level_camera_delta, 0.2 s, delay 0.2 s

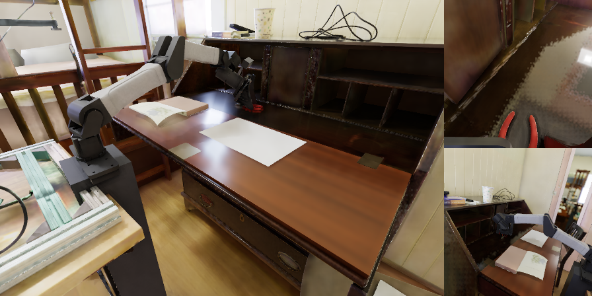R 122 291 888, 82 51 -27, -30 -2 -95, 74. Camera 303, -1 49 87, 100 2 0

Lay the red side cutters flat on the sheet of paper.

R500502500500499501491
